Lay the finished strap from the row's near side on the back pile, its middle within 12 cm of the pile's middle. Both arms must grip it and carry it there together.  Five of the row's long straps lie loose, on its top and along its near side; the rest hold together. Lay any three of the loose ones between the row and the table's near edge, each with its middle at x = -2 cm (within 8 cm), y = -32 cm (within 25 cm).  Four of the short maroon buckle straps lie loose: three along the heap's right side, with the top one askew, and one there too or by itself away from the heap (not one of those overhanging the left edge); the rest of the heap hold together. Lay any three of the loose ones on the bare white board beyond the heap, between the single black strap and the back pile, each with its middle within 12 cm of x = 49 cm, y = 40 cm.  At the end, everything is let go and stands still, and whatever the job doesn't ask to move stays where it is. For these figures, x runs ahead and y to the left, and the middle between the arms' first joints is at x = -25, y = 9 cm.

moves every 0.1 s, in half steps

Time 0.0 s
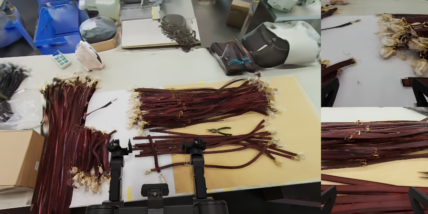C560 R543794360496536593600503503099e559791240 L431793358498536593600500502099e422790237

L506500495490502498460
L511498491480502496460
L518484490476504494460
L523474493473506494474
L529472493475506493490
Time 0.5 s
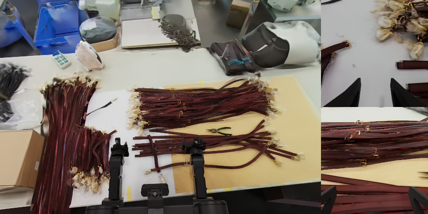C560 R543794360496536593600503503099e559791240 L434795353502559581600496500039e423791240

L533476492475506493500
L536480487471506491500
L542480487471508491500
L545478487474506491500
L548482485471504491500
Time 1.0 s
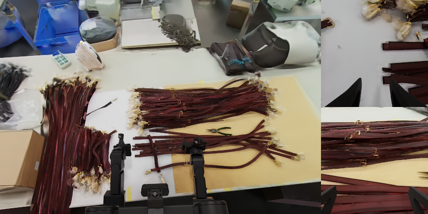C560 R543794360496536593600503503099e559791240 L441794347510581557599489498038e422790251

L560486477471504491500
L567484473472504493500e334430608
L546488483486502496500e309424598
L516502470493508522500e336422589
L536508463498502515500
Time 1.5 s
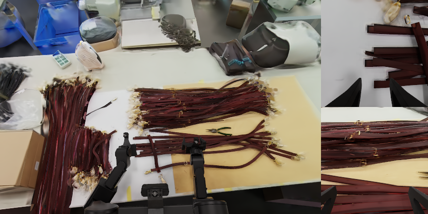C560 R543794360496536593600503503099e559791240 L449793342512590543599486504038e401780266

L589504456500504503500
L557498474503506503500e480458577
L535492485513504512500
L543506470514492509500
L578516453511500509500e535410661
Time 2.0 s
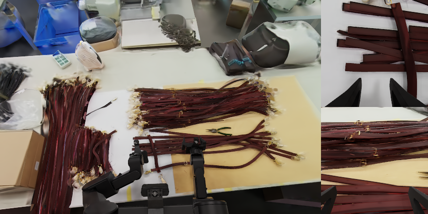C560 R543794360496536593600503503099e559791240 L467796332507588546599487509038e401772285

L551498482513506512500e529426624
L539500493519508507500
L528518481508502501500
L522526473494502500500
L500508497
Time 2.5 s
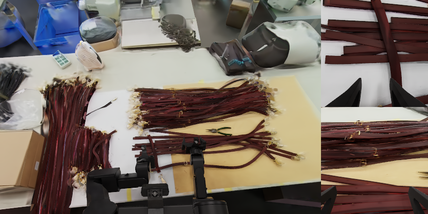C560 R543794360496536593600503503099e559791240 L474796328507585553599489504038e407767297

L497500505
L495500507
L497500505
L497500505
L498498504
L500498503
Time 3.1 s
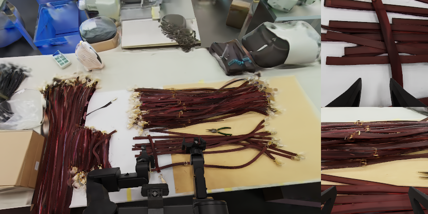C560 R543794360496536593600503503099e559791240 L474796329506585553599490505038e407767297

hold
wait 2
L514506501504498502506
L528514499510494505506
L553532488511492506500e574602390
L560544477508492506500e586612371
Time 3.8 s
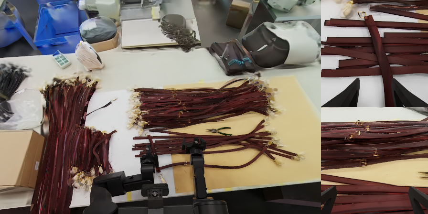C560 R543794360496536593600503503099e559791240 L480797331501576564600494506043e414775290

L538554467490484495500
L514530501501494504500
L507518520508494503500e526520466
L517526504501496502500e534528448
L515534490493494495500
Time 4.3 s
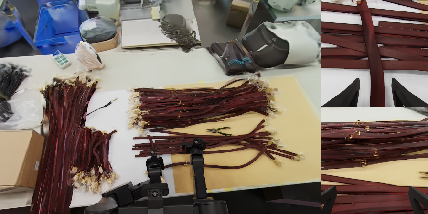C560 R543794360496536593600503503099e559791240 L485804330497575566599495511043e424785275

L506530495
L497518508e511514464
L498512504e513516457
L498520491493494495500
L503520495
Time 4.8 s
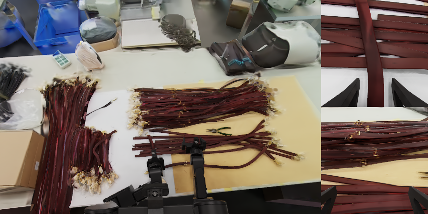C560 R543794360496536593600503503099e559791240 L485808331496575566599495511043e426788269

L500518503
L501516502
L502510499e508508479
L502508496e508508479
L501508492496496495500
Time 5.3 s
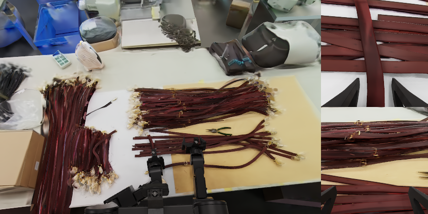C560 R543794360496536593600503503099e559791240 L485809333496575567599495511043e427788268

L501508492
L501508492
L501508492
L501506492
L502506493
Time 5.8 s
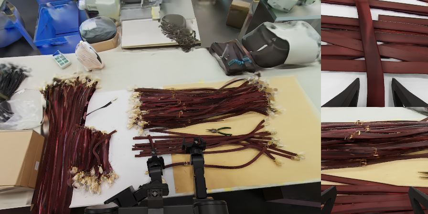C560 R543794360496536593600503503099e559791240 L485809333496574567599495512043e427788268

L502506493
L502506493497500500460
L502506493497500500460
L500500494498504501471
L502500496498504501486
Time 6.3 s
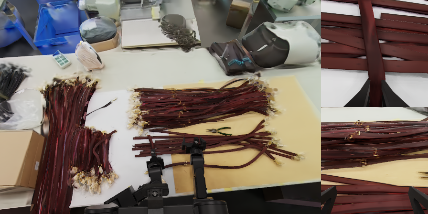C560 R543794360496536593600503503099e559791240 L485809332496575566599494513013e427788267

L500498497501502502487
L502498499501502502487
hold
L498466501
L497434505
L499414517506502498490
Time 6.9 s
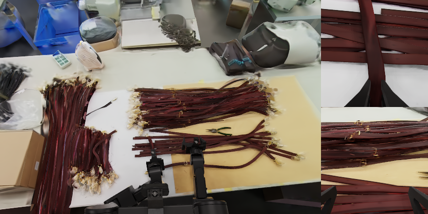C560 R543794360496536593600503503099e559791240 L485805329495579561599496512013e427788268

L495404528511502498490e518502500
L497434524510500496490e521506487
L501470507505494490490
L503488503
L500488506
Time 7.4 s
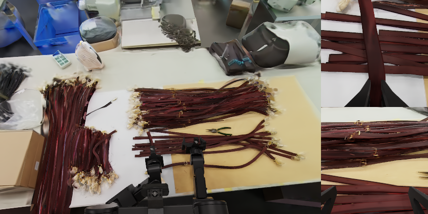C560 R543794360496536593600503503099e559791240 L484796332496576565599496512013e429789267

L501488507
L501488504
L501488504
L500490506
L501494504
L500496503
L500496503
L500496503
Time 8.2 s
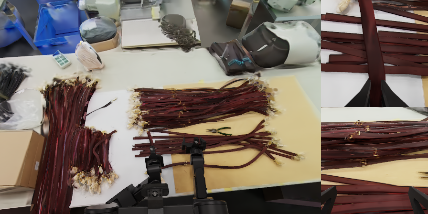C560 R543794360496536593600503503099e559791240 L484795332496576565599495511013e429789267

hold
hold
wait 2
L475498514498504501490
L449496529498506501490
L418492543503504503490e432486501
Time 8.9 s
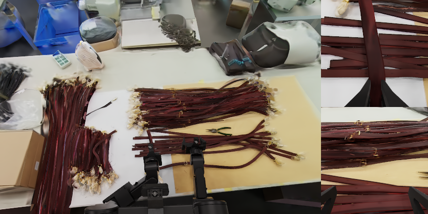C560 R543794360496536593600503503099e559791240 L480794336500576565600494507013e424787270

L411494544501502504490e432486493
L429496528498500501490
L432498528498504504490
L424492538500504503490
L422488539503502503490
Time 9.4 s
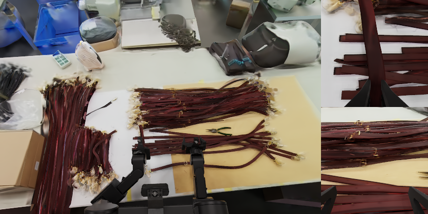C560 R543794360496536593600503503099e559791240 L467794343504578563600494501013e410783271

L423492536503502503490
L427496535500504503490
L424492535500502506490
L422492542501500504490
L425498545500502503490
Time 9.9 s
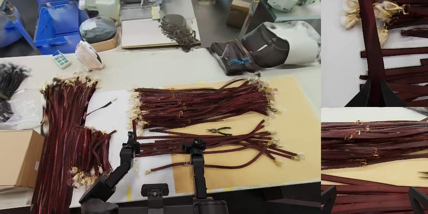C560 R543794360496536593600503503099e559791240 L452791352509577563600493494013e396775272

L422504542498500507490
L426504552498498507490
L438508560498500504490
L439508564498500504490
L442512567497498505490
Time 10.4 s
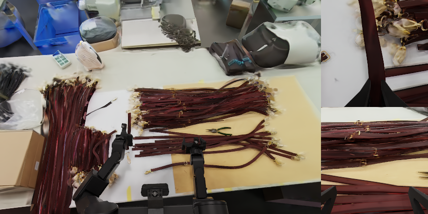C560 R543794360496536593600503503099e559791240 L442791363512577562599495488013e390770275

L447512573497496505490
L457514572
L461514574497498503490
L471518573
L471516573494498500490
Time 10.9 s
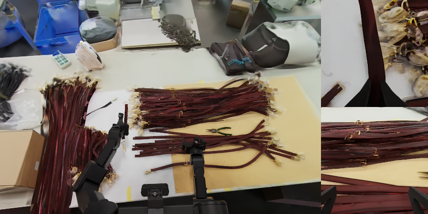C560 R543794360496536593600503503099e559791240 L435792383511578562599497486013e390763287

L473518572
L470518575496498501490
L474520571
L473522569494498500490
L474524568493500501490
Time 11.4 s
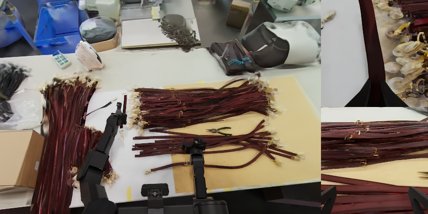C560 R543794360496536593600503503099e559791240 L430791401513577562599497483013e395756299

L473528566493500501490
L475536565493500501490
L475548559491498502490
L476550542491498502490
L479558521491496502490
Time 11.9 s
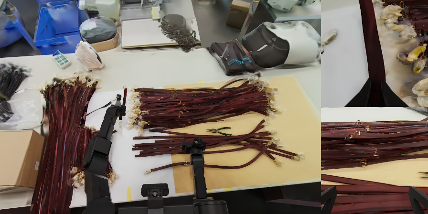C560 R543794360496536593600503503099e559791240 L427795417515577562598497480013e402747312

L478562506491496502490
L484562500491498502490
L489546499494498502490
L492534499
L493530498
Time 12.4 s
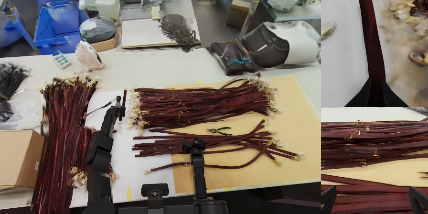C560 R543794360496536593600503503099e559791240 L425803419515578561598496482013e406745316

L495532497
L495530497
L495528497
L493526495
L495526494
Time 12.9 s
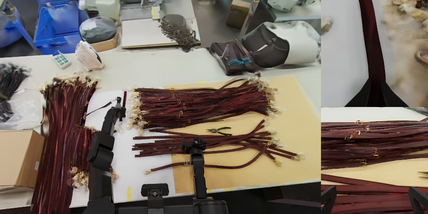C560 R543794360496536593600503503099e559791240 L425808419514578560598496482013e409743318

L495520494
L496514495
L496510495
L499510496
L500510494
L500510494
L500510494
L502508496
L499508496
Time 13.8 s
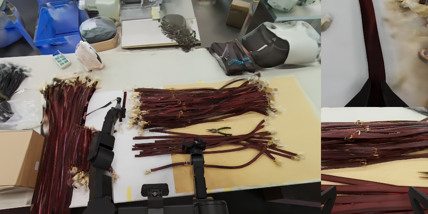C560 R543794360496536593600503503099e559791240 L424809419514579560598497482013e410743318

L500506497
L500506497
L500504497
hold
L499502498500500500532
L500502497500500500532
L499502498500500500526
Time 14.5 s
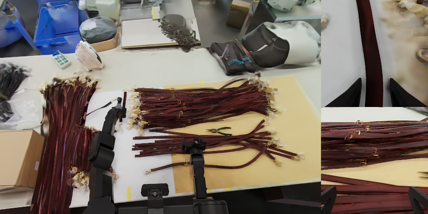C560 R543794360496536593600503503099e559791240 L425809419514579560598497481040e410743318

L493504498500500500506
L493504498
L492504497
L492504497
R502498493496492495460 L493474498
R504496486492484494460 L496446498
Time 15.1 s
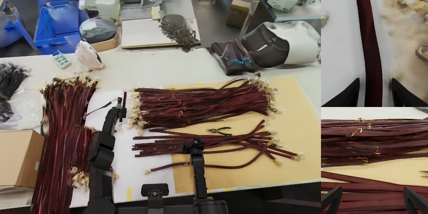C560 R543794359493538592600502507074e560790240 L425809418513581557598498481043e409743318

R513486481491480489460 L505418496504504499500
R516486475490478485480 L514400495509508498500
R510488478494482490495 L525406502512510495500
R510492478494484490500 L537438481507514496500
R506496476489482491500 L544464459503518497500
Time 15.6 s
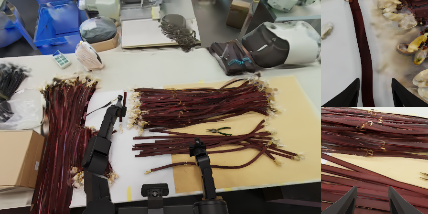C560 R544792355481547586597495524043e573787240 L429796412515582555597500474043e401747311

R511492477491482489500 L546478443504522499500
R511494485496490493500 L528478468504512499500
R507496483496488493500 L530470471504514499500
R504498478491482492500 L541466462503518500500
R513496475489482488500 L547472445503522500500
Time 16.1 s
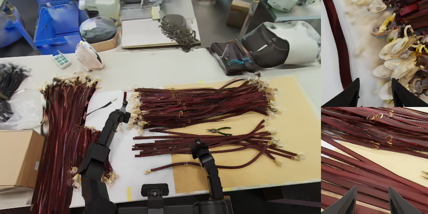C560 R545791351473554580593492536043e581783240 L436795402520583552593501463043e397752305

R511494485495490491500 L532486461503516500500
R505494485495488494500 L532484461503516500500
R503496479491482492500 L538480453501518502500
R514494480491480487500 L546478441501524502500
R508494488496488493500 L535486458500518500500
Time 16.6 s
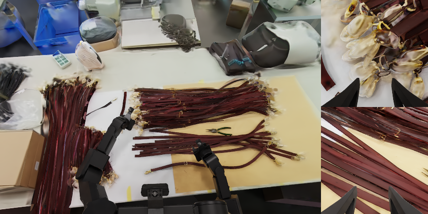C560 R548791346468562571586488550043e591777241 L446795389526585546586501448043e393756299

R505494488496488493500 L532482461503516500500
R500496482492482491500 L537480451501518502500
R507494481492480488500 L548484436498524501500e493516477
R505492490496488493500 L537488457500516500500e500514484
R502492490495488494500 L535482464503514497500
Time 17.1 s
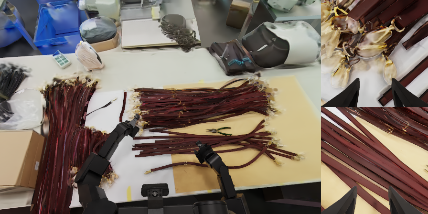C560 R549792342463569562579487560043e598772242 L453796377530587539578502437043e392759295

R500492484493482492500 L543476455502518499500
R508492485492480488500 L550478442501522502500
R506490492496486493500 L535486458501516502500
R505494493496486493500 L534486457500516500500
R505500485492482491500 L537484449500520500500
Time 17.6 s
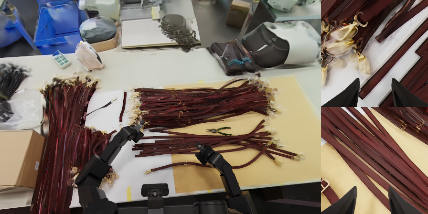C560 R549791337459575552568487572043e605767244 L462795366533588534569502427043e393761293

R511498485492482488500 L549484435500524500500
R510498494493490492500 L530488455500516500500e487490501
R506502492495488494500 L531486457500516500500e488486505
R505504485491482492500 L529484451501518504500
R514504482489482488500 L546476443503522503500
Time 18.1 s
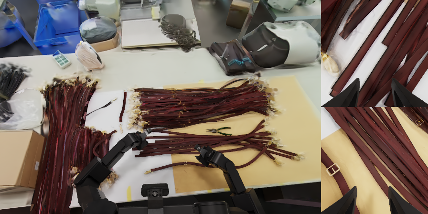C560 R550791333458581540556488582043e610761248 L470795353534590526557502418043e392761292

R514500495495490491500 L538478461503516500500
R509502492495488494500 L540484457502516499500e498488513
R507506483491484492500 L547488445499520498500e500488516
R514506482489482488500 L554484434500526500500
R512502492493488492500 L531478465504514499500
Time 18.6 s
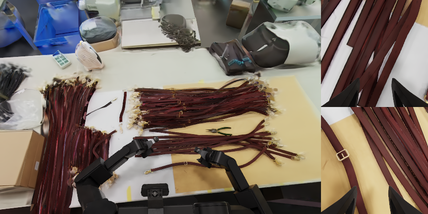C560 R551792328459586530544491589043e614756251 L479796341536591519546501411043e393760294

R512502492493490492500 L535480464502514499500
R510506484491484492500 L546486446500518500500e510490520
R513506481491482489500 L561486433500522497500e515490526
R515504492495490491500 L542480457503518497500
R511506491493490492500 L539478466503514497500
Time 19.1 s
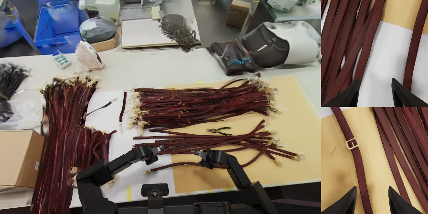C560 R553793325461590520534494594043e617752254 L485797330535593514536500407043e395760296

R508506488491488492500 L539482460502514499500
R512506489493488492500 L548482452500516497500e519488528
R512504492495490494500e517468520 L541482462502512496500e515480532
R512504495495494494500e516470518 L524482476504512499500
R510502496498494494500 L521480482503510497500
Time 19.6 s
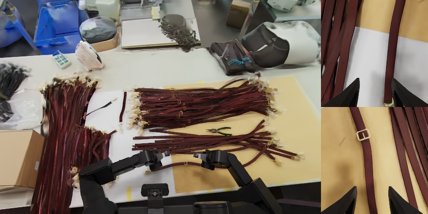C560 R554795321464593511524498597043e620747258 L492797322535593510529500404043e398759300

R506502498497496497500 L523484477500508497500
R506502495497496497500 L524484479502508496500e510478526
R507500499497496497500 L521484482502508496500e506472532
R510500499497496497500e510478515 L512482487503510500500
R507502499497496497500e510476515 L514482488502506499500
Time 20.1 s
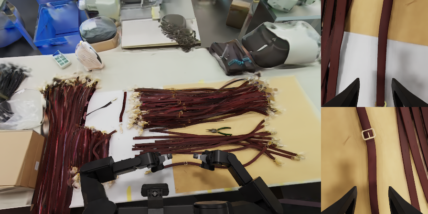C560 R554795320465593507519499598043e620745259 L495797318535593508525500403043e400756304

R511502498498496494500 L515488481500506497500
R507500502 L518484484502506496500e507480523
R505500503 L513484491502504496500e504478523
R507500502 L506482498503506497500
R505498503 L506482500
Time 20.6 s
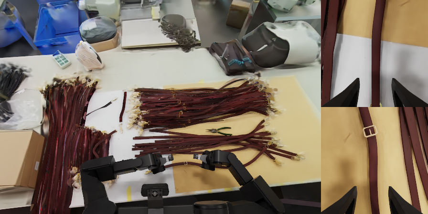C560 R554796319466594507518500598043e621744260 L496797316535593508523499403043e401754306

R507500502 L504484499
R504498502 L504484499
L504486502
L503490503
L500494503
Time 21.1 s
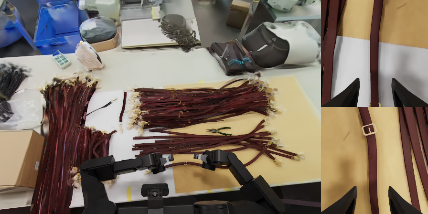C560 R555796319466594507518500598043e621743260 L497796316536593508522499403043e401754306

hold
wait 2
R497514503 L507510505
R495528504 L515522505
R491542505 L521542508
R479546500 L528552507e533508513
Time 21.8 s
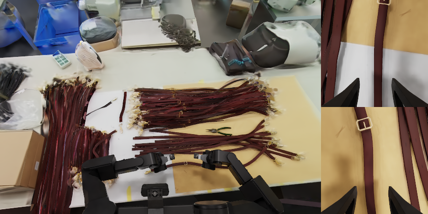C560 R556800321468594508519498598043e620745261 L500798318539592509523500403043e403754307

R480532496 L516546497497502505500e525504513
R485528495 L507542496498502507500
R485532495498498501500 L511534506
R483528493 L508530501
R482526492 L506530495
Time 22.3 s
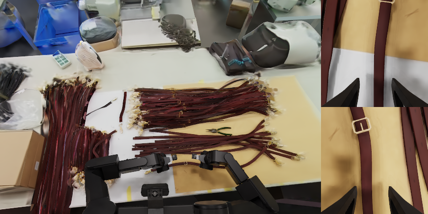C560 R554804322467594507518499598043e618749261 L502803319537592508523499403043e406755308

R485526492 L506532495
R484524490 L505530493
R484522488 L506530489
R488524489 L506530489
R485526489 L506530489
